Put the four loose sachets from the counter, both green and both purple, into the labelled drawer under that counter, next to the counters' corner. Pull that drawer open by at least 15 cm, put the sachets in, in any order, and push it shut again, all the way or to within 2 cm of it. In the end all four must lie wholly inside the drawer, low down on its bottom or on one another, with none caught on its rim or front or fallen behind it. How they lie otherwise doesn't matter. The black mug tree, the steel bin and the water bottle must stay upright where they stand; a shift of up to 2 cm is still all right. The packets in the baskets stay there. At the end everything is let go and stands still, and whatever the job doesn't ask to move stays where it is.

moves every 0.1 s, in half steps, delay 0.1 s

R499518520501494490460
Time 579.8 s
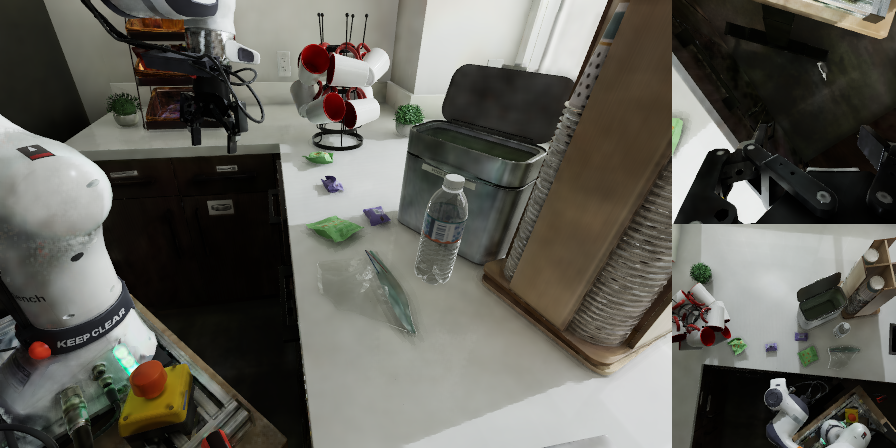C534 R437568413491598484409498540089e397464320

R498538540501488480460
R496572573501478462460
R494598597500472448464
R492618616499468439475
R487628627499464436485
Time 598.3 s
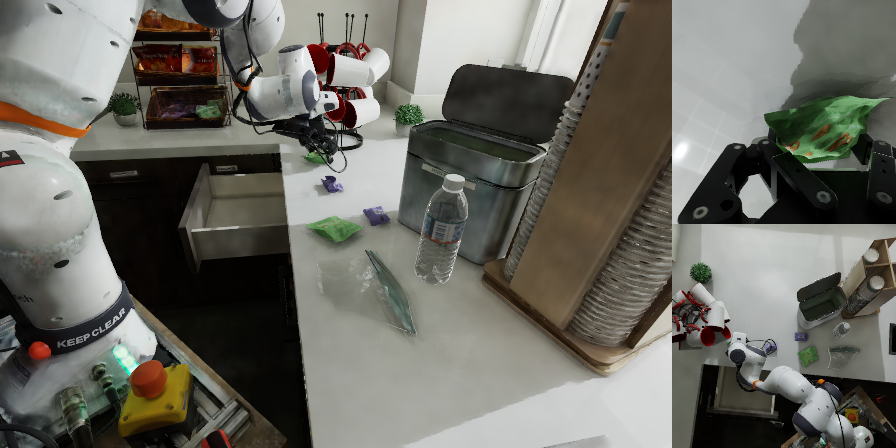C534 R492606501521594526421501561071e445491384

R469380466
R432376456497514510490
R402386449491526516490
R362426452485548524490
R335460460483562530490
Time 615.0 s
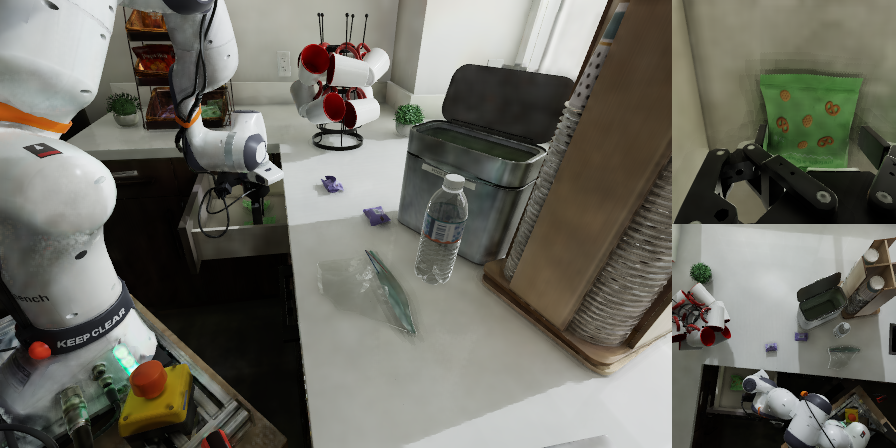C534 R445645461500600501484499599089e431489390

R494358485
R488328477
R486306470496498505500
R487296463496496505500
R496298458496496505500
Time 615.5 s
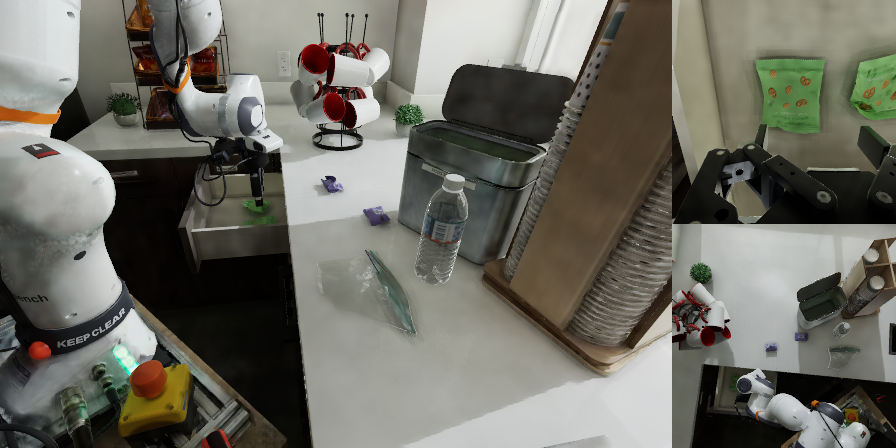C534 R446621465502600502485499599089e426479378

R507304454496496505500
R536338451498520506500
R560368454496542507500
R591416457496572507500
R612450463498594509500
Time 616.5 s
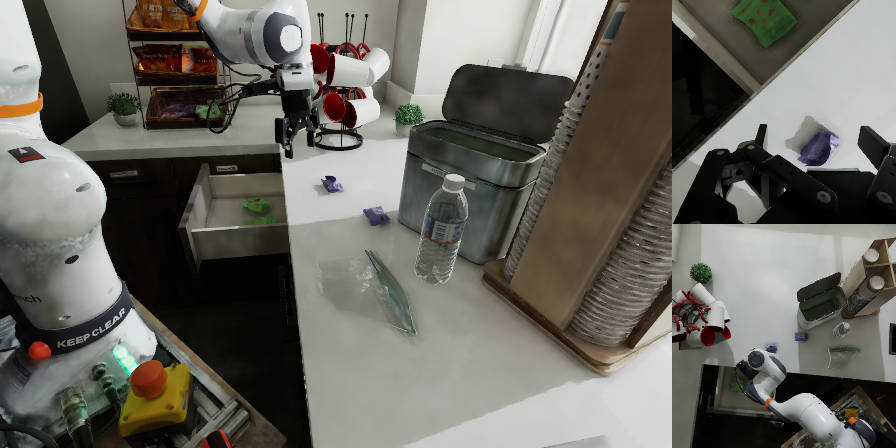C534 R479584455504600501555497584089e423468359

R599512494499582510500
R572508498499564510500
R551506501499550510500
R523504504499530510500
R505502504499518510500
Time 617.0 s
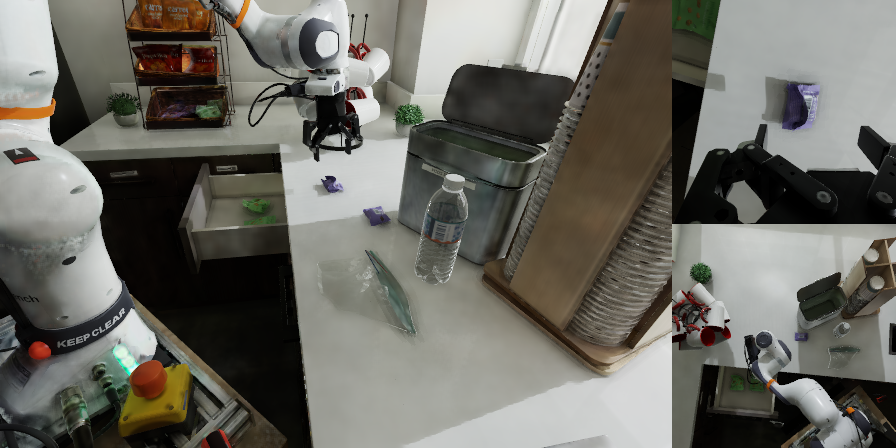C534 R501586452505600500589496545089e431472365

R492500504501508511500
R487500503501504511500
R487500500499502510500
R487500500499502510500
R490500499501500508500
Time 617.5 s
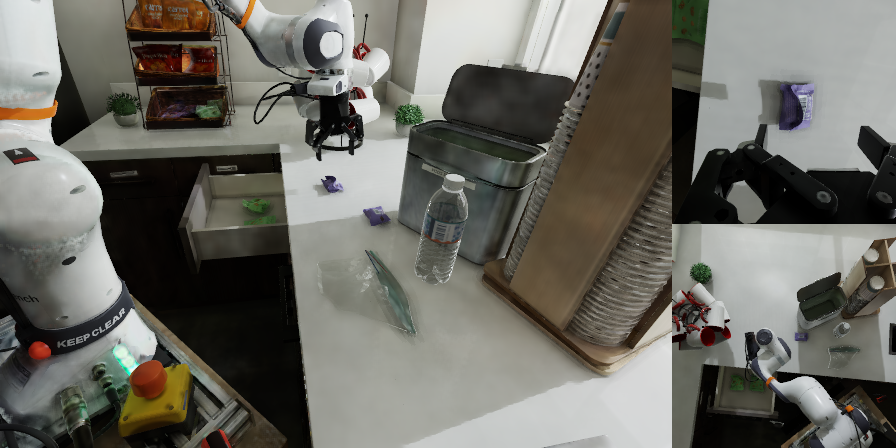C534 R501586452503600500592497540089e432473366

R493500502500500506500
hold
hold
hold
hold
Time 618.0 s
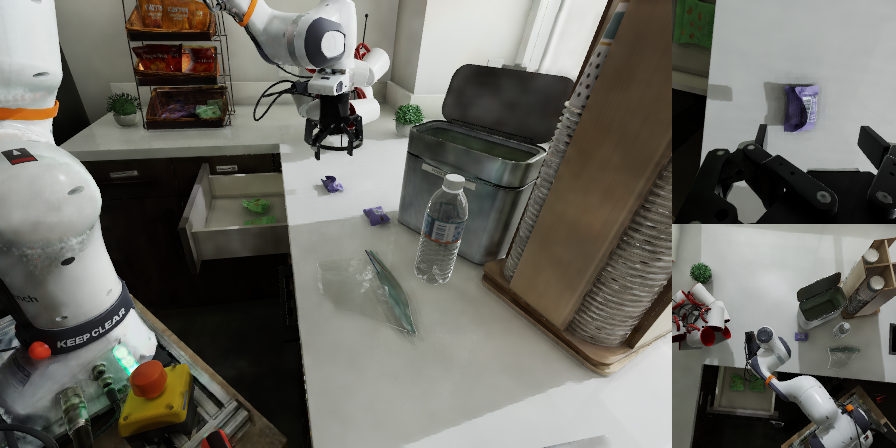C534 R500586453500600500592500539089e432473366

hold
hold
R501522496500502500483
R499542492500506500483
R499560492500506500485
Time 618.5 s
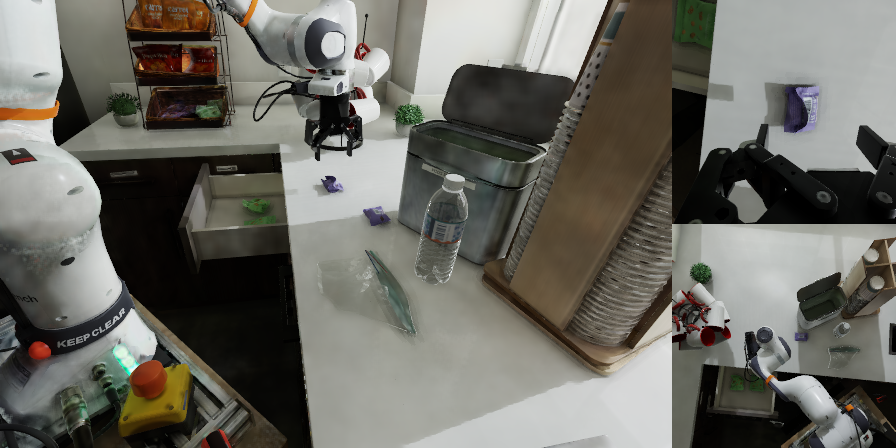C534 R500587452500600500592500540082e433473366

R501572493501506498500
R501574496503506497500
R501574498504506495500
R501566498504504495500
R501558498504504495500
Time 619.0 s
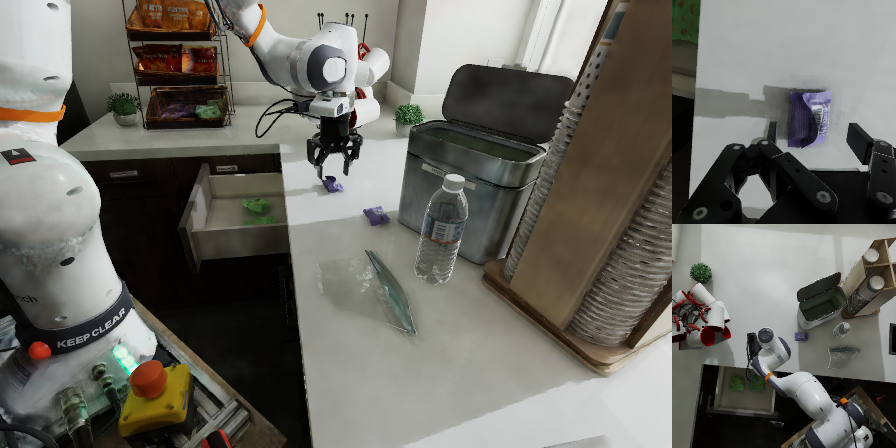C534 R500599451498600498592503539072e436476370

R501538498504504495500
R503520500504504495500
R503506500504504495500
R503500500504504495500
R503500500504504495500
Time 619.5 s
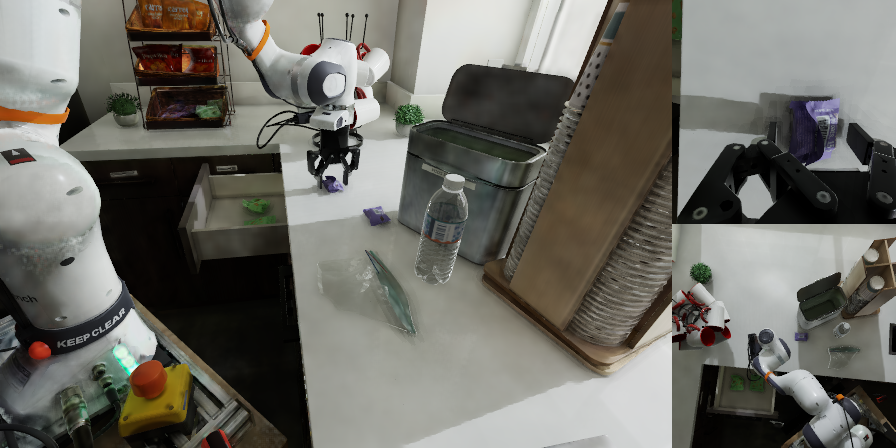C534 R500605451498600498592503538072e437478372

R503500500504504495500
R500500497504504495500
R497500495
R495498493
R495494493498502499460
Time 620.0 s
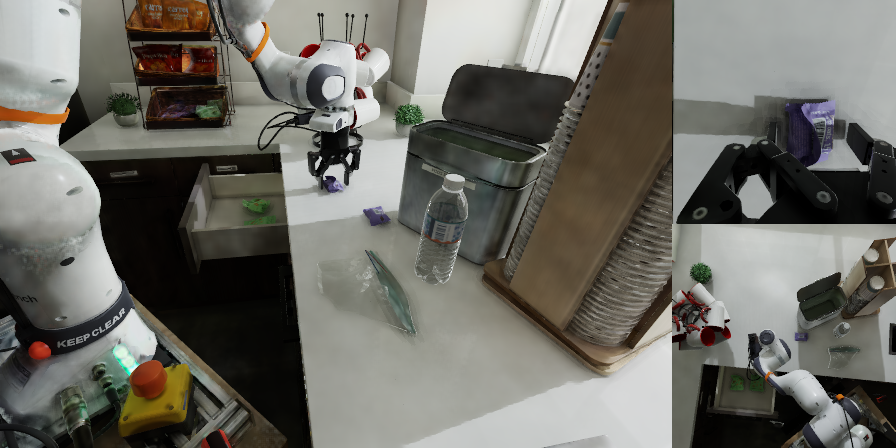C534 R501606452499600500593500537072e437478372

R495492496498500499460
R497492497498500499460
R497496497498498499460
R498498499498498499460
R498502499497498500461
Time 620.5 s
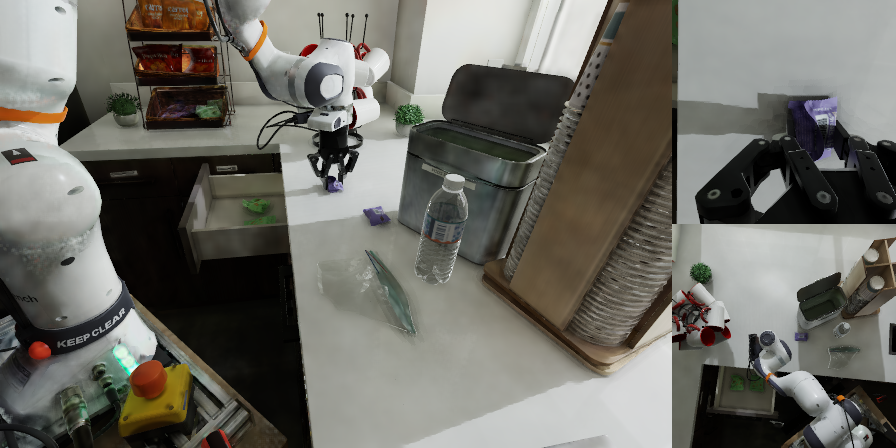C534 R500605451500600501593500536040e437478371

R501502498497500500461
R503502500497500500461
hold
hold
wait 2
R502476501
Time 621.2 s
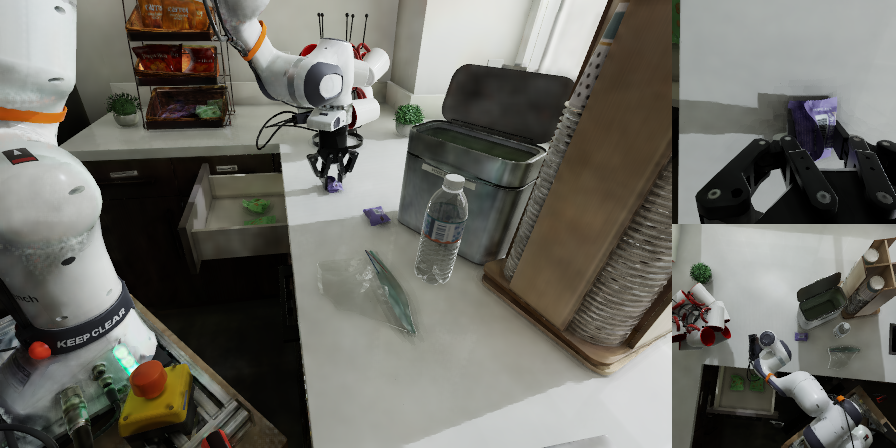C534 R500605451500600500593500537039e436477371

R502450501
R495404503
R485366503
R446370502503476500490
R409390499503454500490
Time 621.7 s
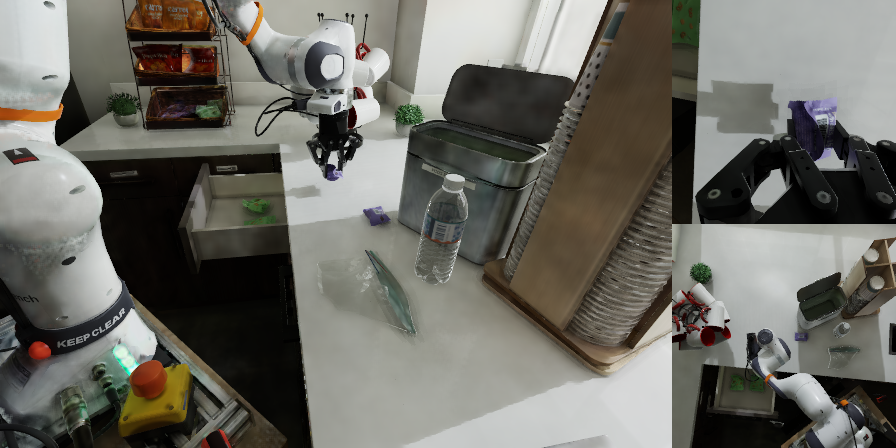C534 R499594452500600499593501537039e433475368

R364436498503430500490
R332476495502416501490
R315498491502410501490
R313504489503408500490
R320504490504406498490
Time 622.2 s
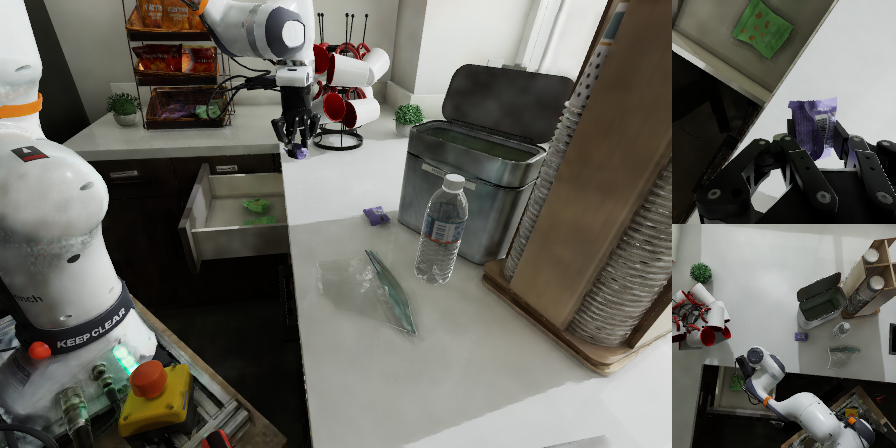C534 R477583454499600498573502568039e423468360

R325500491507406498490
R328502494507404498490
R329506495508402499490
R344532497508404499490
R358556498510408501490
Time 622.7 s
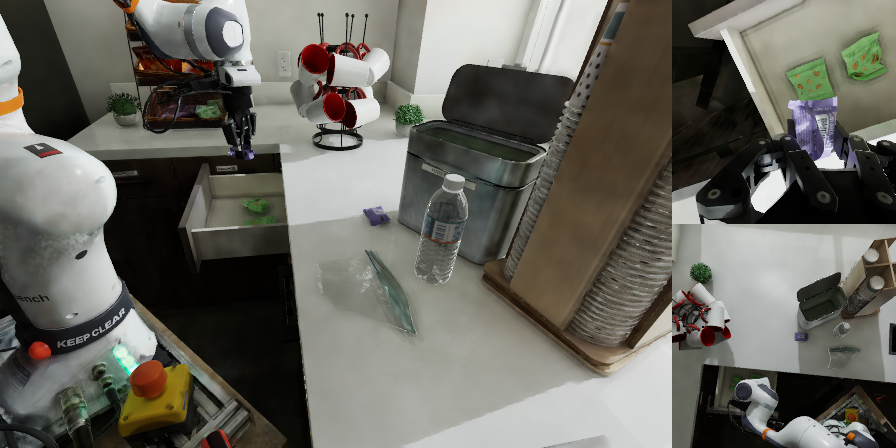C534 R438585453500600496517504598039e413465353

R396602499509436502490
R428636502507462501490
R465668504504482501490
R485686511504490501490
R496686515505496504490
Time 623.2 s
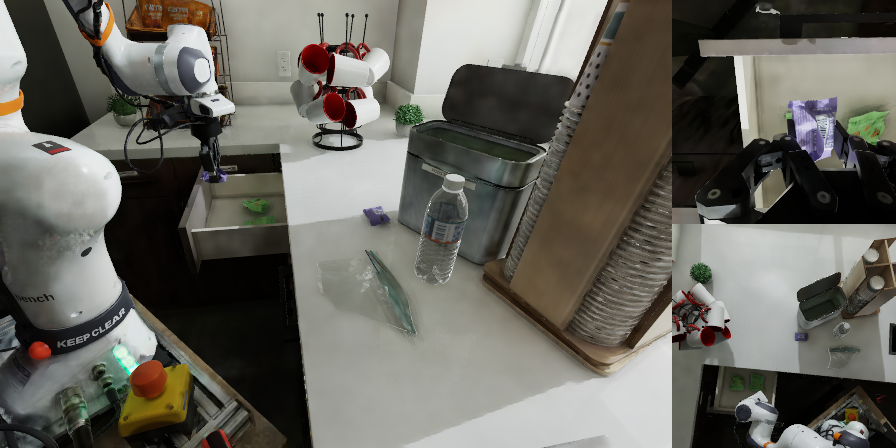C534 R421604451501600498485502599039e412467359

R497680516505498504490
R499656517
R498636522
R497604526
R497580529507500501490
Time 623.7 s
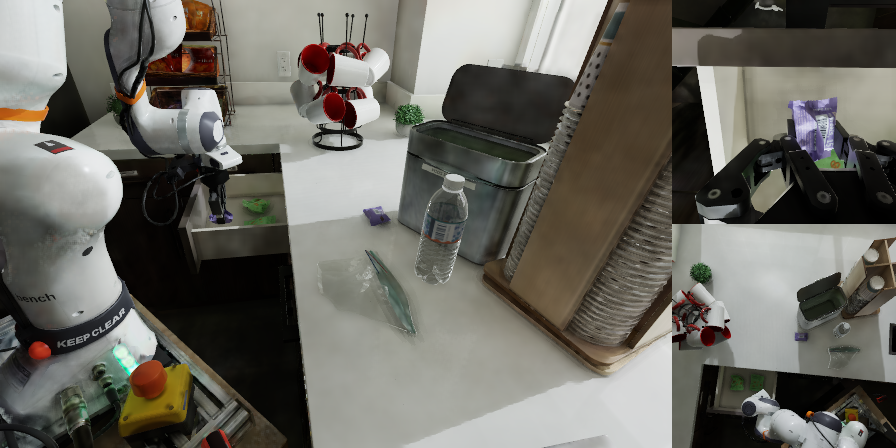C534 R421634450500600497483503599039e419477380

R498562527506500500490
R498552524506500500490
R498536524
R498522522507500501490
R499512520507500501490
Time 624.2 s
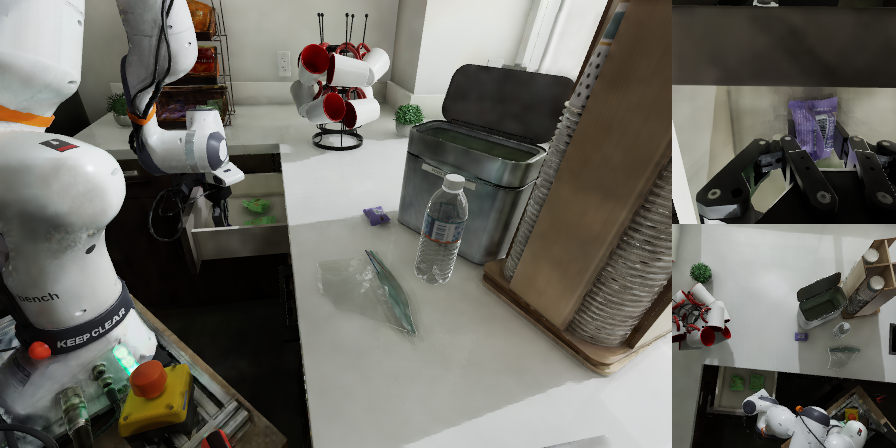C534 R420644451500600497483503599039e420484388

R500504518507500501490
R499502517507500501490
R499502517
R498504512
R499504507
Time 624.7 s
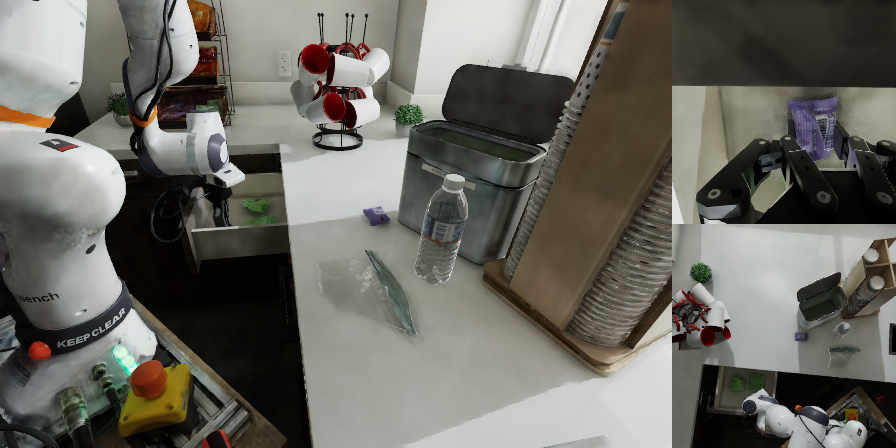C534 R420645452500600499483501599039e420485389

R499504504
hold
hold
hold
hold
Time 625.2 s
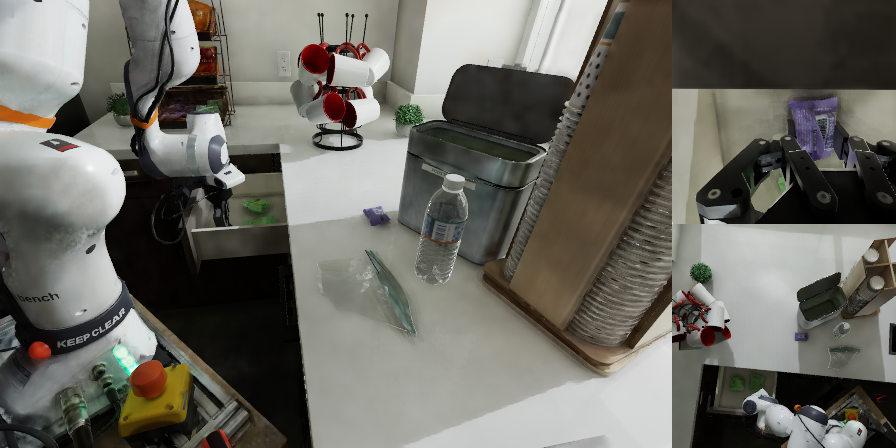C534 R420645453500600501483499599039e420486390

hold
R501498498497500500540
R501496498497500500540
R501478498497500500540
R500458497497500500540
R500426494497500500539
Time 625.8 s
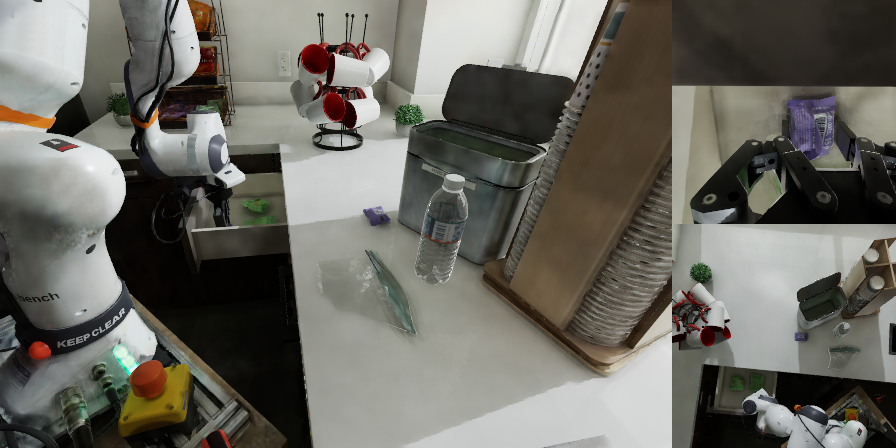C534 R420645454500600501483499599054e420485389

R499398492497500500530
R497356487497500500520
R498324480496500502510
R499304470
R500294463
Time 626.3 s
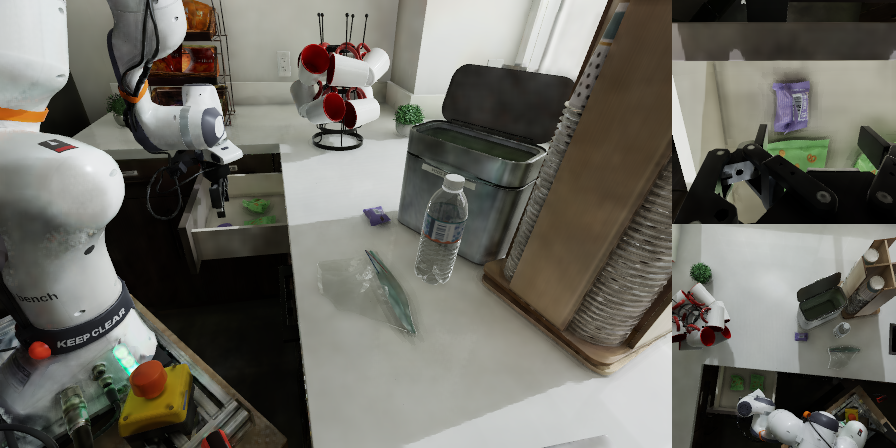C534 R420627458501600501484499599089e417477378

R512298455
R522304448
R561338434498496499500
R596368424500496494500
R629420412501496490500
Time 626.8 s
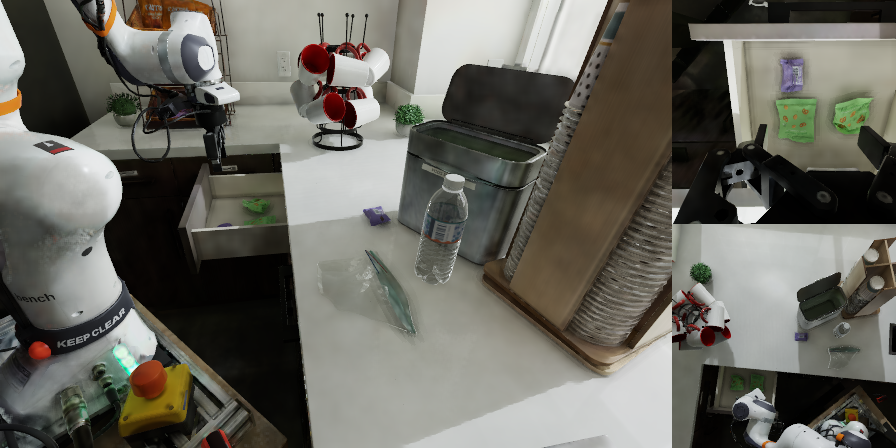C534 R426592455503600501485499599089e411465354

R648460405499496489500
R659488401499496486500
R660502402499496486500
R661504411502494486500
R659504417503494484500
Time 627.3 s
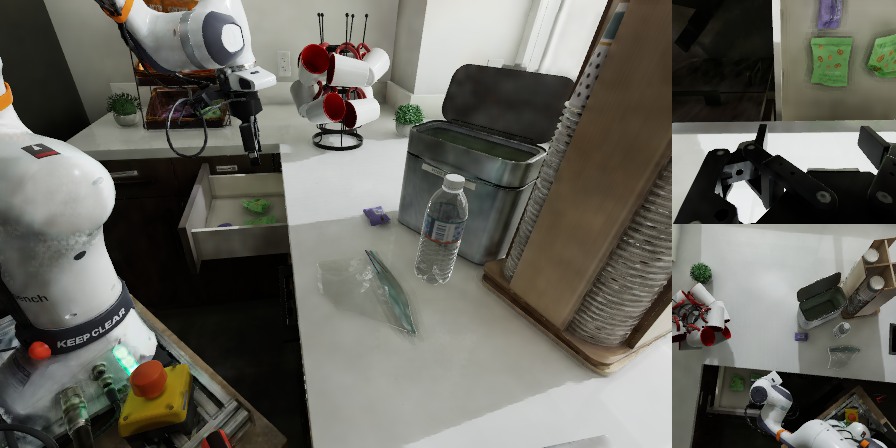C534 R456585441512599501486501599089e411463343

R658502418504494483500
R656502420504494483500
R657502423504494483500
R658504424503492484500
R653508430502492486500
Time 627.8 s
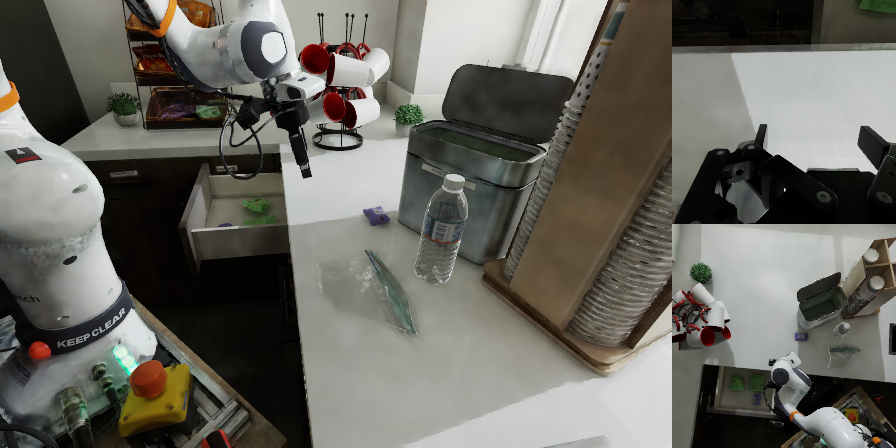C534 R488584427523597503486500599089e414463341

R649510435502494486500
R632510446502494488500
R618508458501494490500
R594508469499494492500
R575506479499492492500
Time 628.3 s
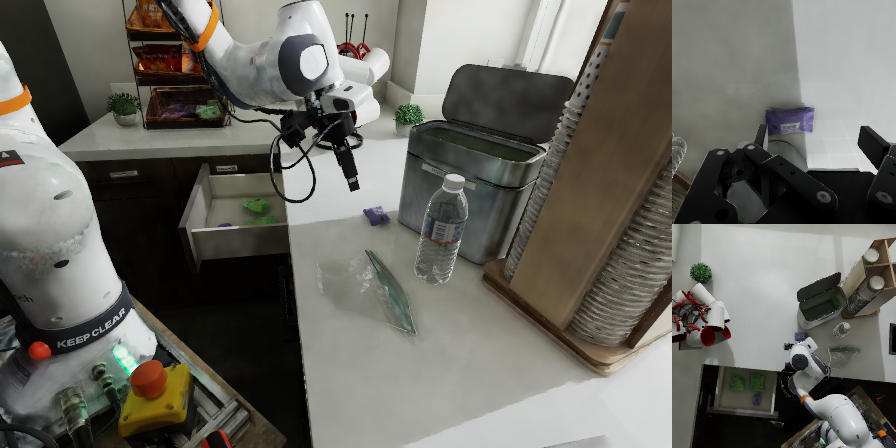C534 R513585415531595505486499599089e420464343

R549506489500492494500
R528504495500494497500
R515502497498494499500
R511500499498494499500
R510500498498494499500
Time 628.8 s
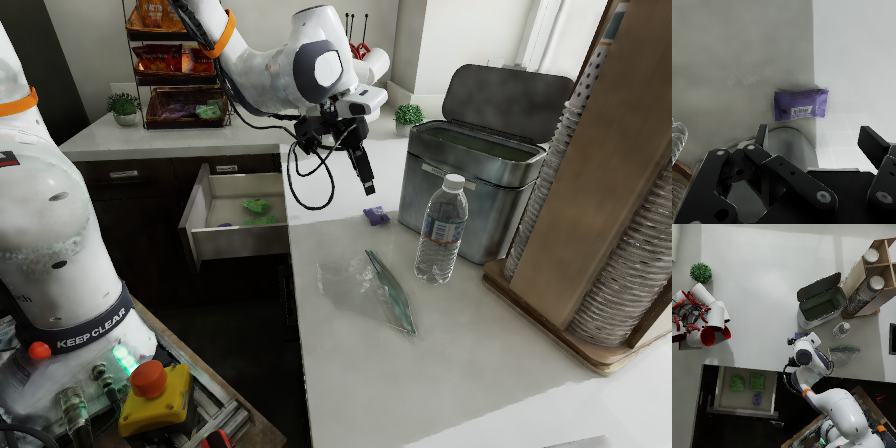C534 R520586413533594505486499599089e423465345

R508500496498494499500
R507500498
R504500498
hold
hold
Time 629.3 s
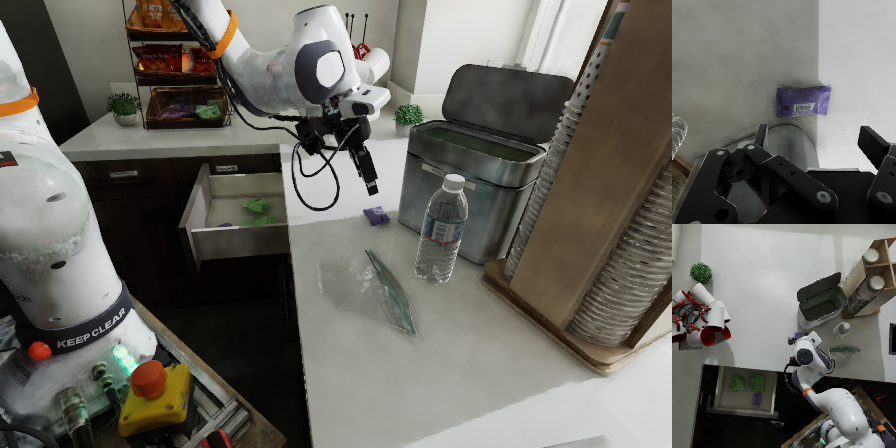C534 R521586413534594505484500599089e423465345

hold
hold
hold
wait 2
R504522498500498500500
R507544498500496500500
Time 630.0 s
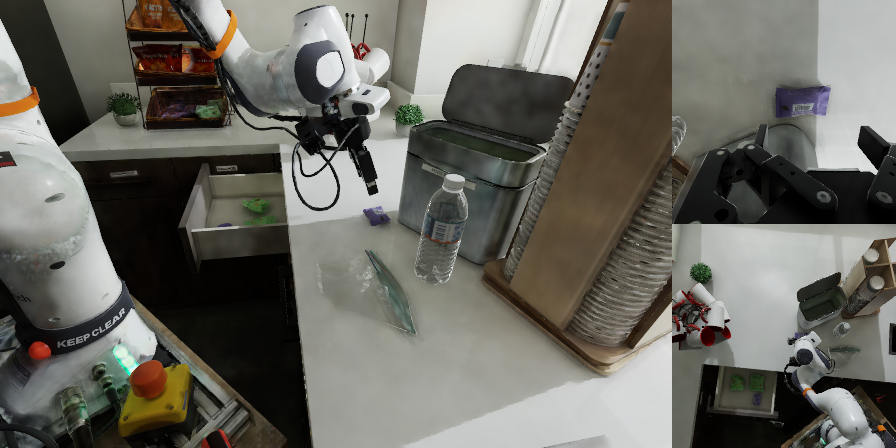C534 R521586413534594506483500599089e424465345

R510560498500494500500
R511568496499494502500
R511564496
R514558499
R518550500
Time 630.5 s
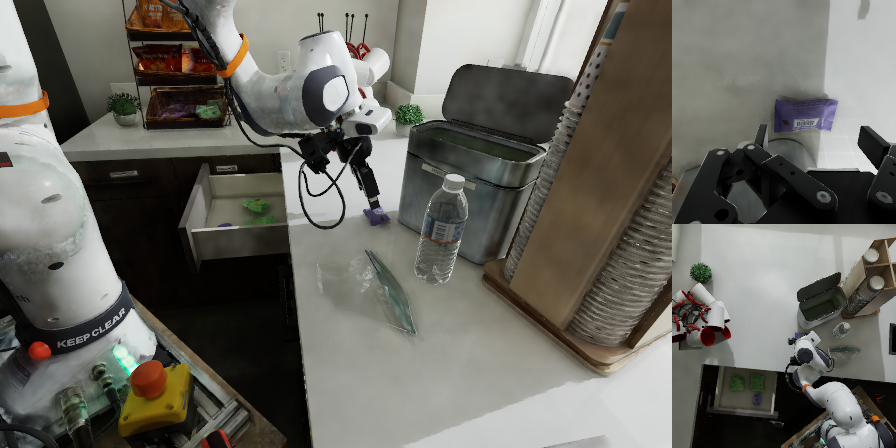C534 R522596413533594506480500598089e429467350

R523546501
R523544501
R523544501
R517530501
R513518500
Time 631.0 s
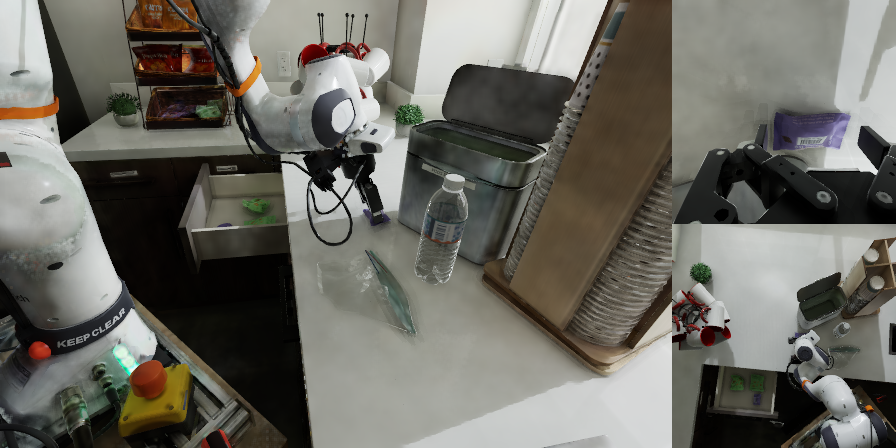C534 R525604413533594507478501598089e435470355

R508506499
R507498498
R504496498
R503496497
hold
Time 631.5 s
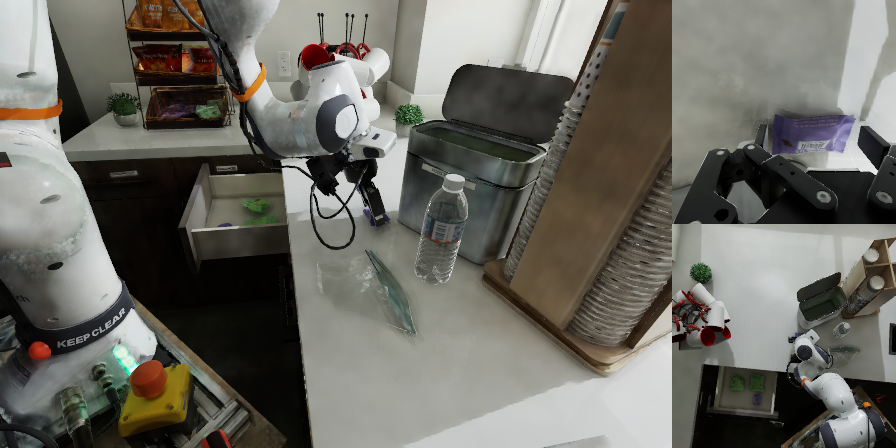C534 R526606414533594507478501598089e437471356

hold
hold
R496498502
R496498502
hold
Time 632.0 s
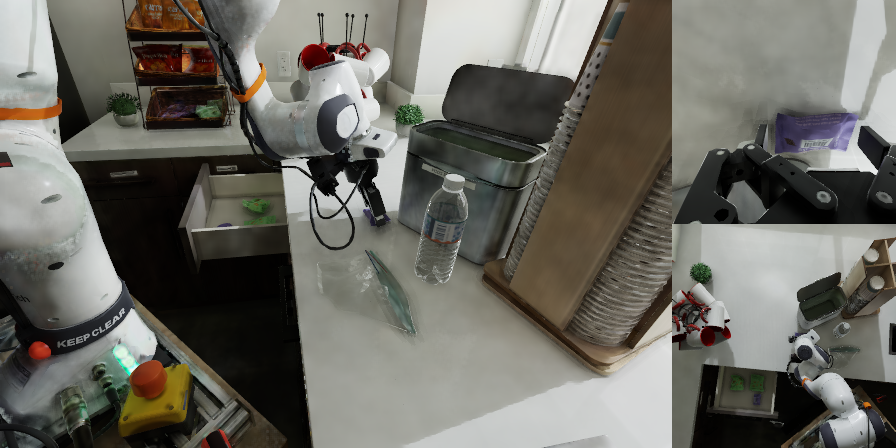C534 R526606413533594506480501598089e437471356

hold
hold
hold
R498500499500500500460
R498500499500500500460
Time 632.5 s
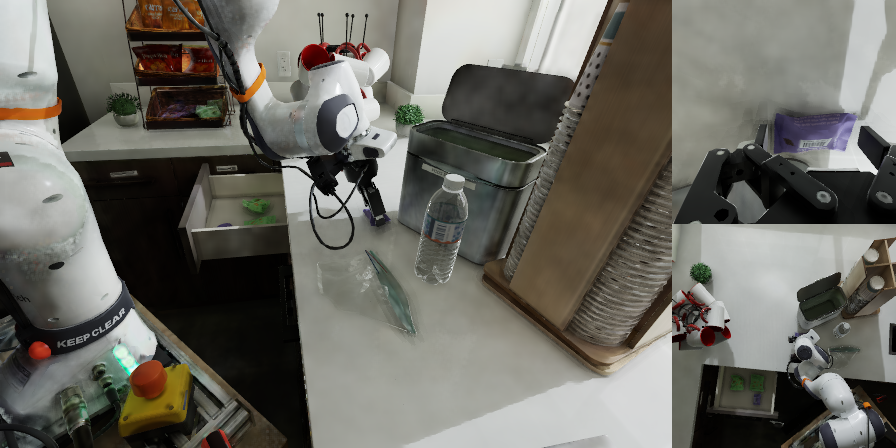C534 R526606413534594506480501598088e437471357

R498500499500500500460
R497500500500500500460
R497502500500500500460
R498502499500500500460
R498502499500500500460
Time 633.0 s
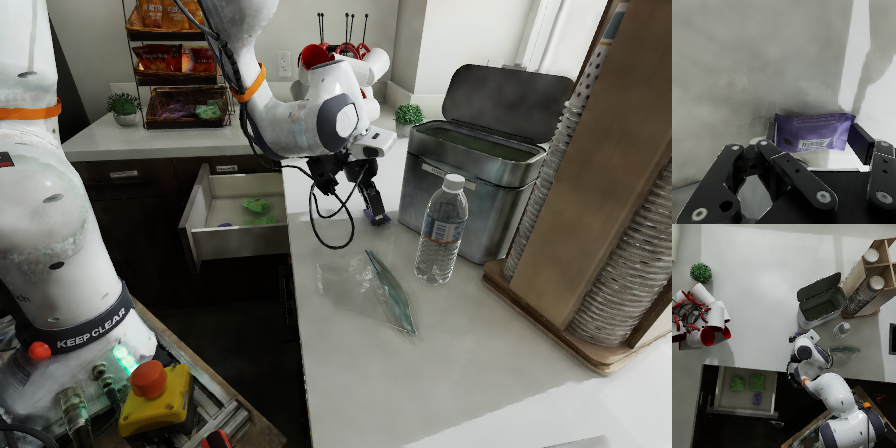C534 R526606414534594506480500598073e437471356

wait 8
R490478497
R483454496
R463412495
R445374493
R407368511498500506490
R373376529498500512490
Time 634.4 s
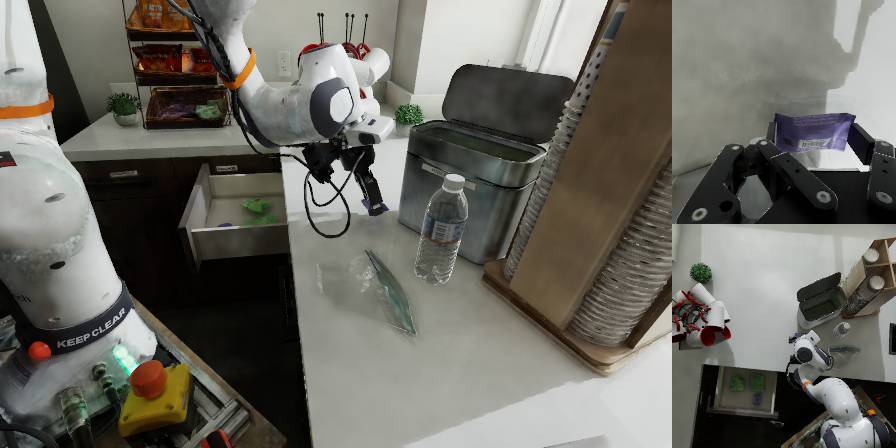C534 R524597414535593507480500598073e431468352

R346416556497500516490
R333454571496500517490
R334482580495502519490
R340496585495502519490
R346498587495504519490
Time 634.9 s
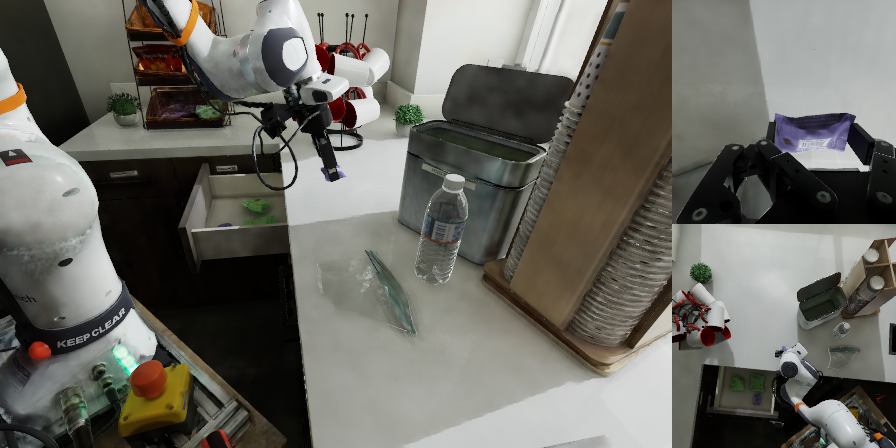C534 R497584427528596506480500598073e416463342

R349496590495504519490
R351492594495504519490
R352490598495504519490
R353492601495504519490
R353496606495504519490
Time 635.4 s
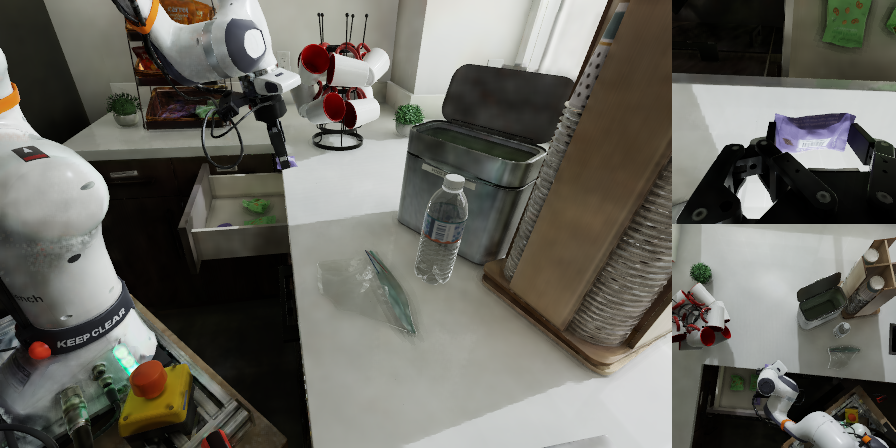C534 R467584443519598505480499598073e413463345

R352500608493504520490
R351502610493504520490
R349506611492504522490
R348508613492504522490
R353534609491504524490
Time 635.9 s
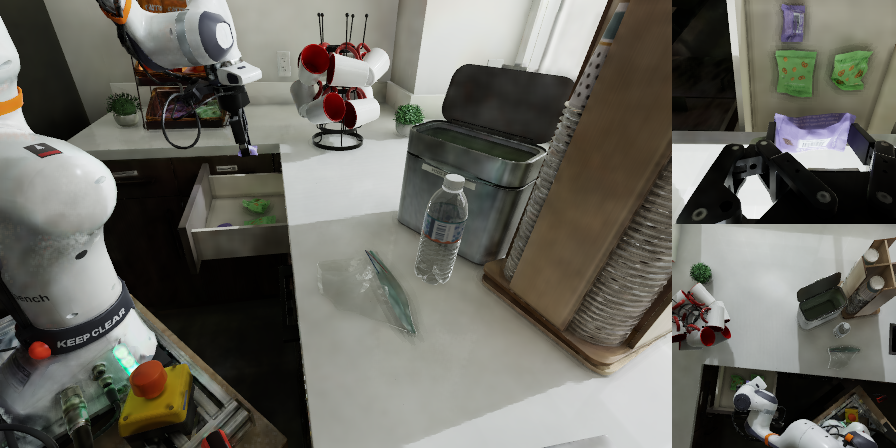C534 R440584461511599504481498598073e412465354

R359558606491504524490
R388604586492504519490
R417640568493504515490
R449668551495504512490
R473682538498502509490
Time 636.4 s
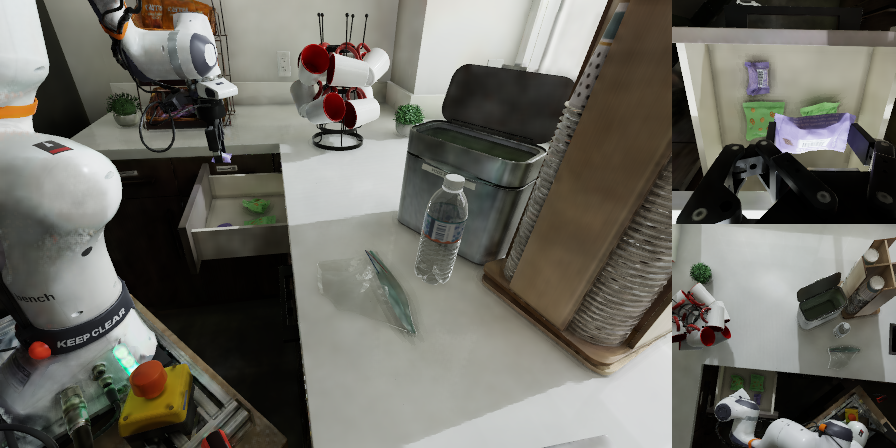C534 R419595473503600501482500598073e414470369

R490676531
R497668526
R498642527
R495622527
R494594529
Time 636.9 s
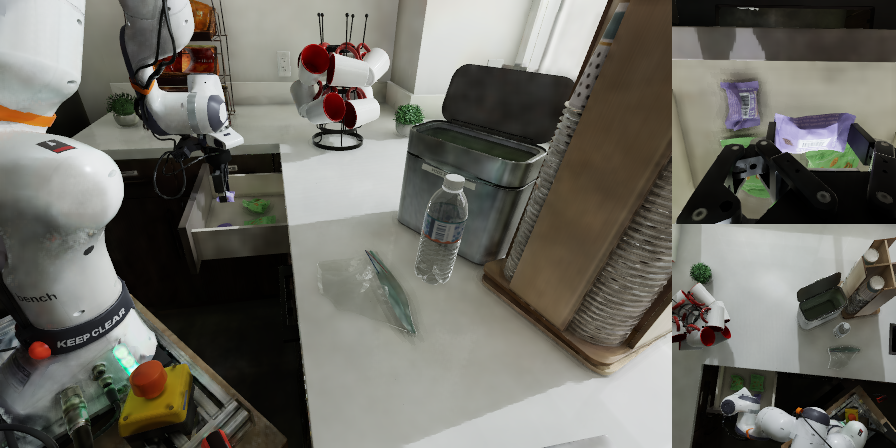C534 R417630474500600500483500598073e419484388

R495574527
R497558526
R498550524
R498534522
R498522522
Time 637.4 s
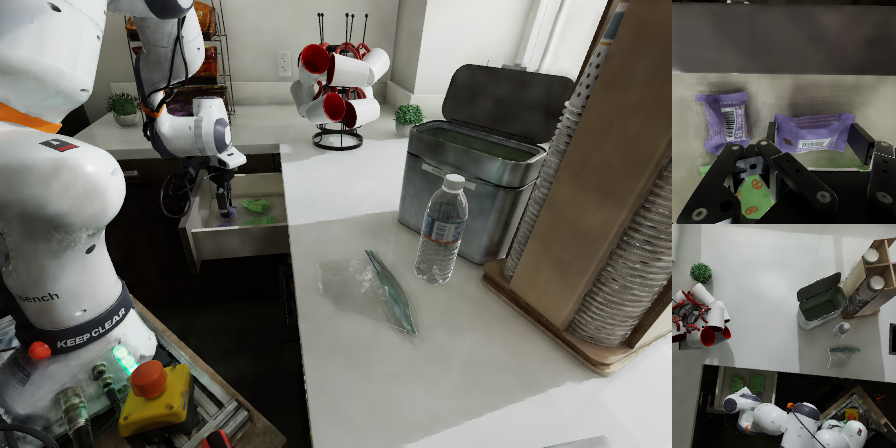C534 R417642475500600499483500598073e420492396

R497512519
R497506519
R499504517
R497504516
R497506513
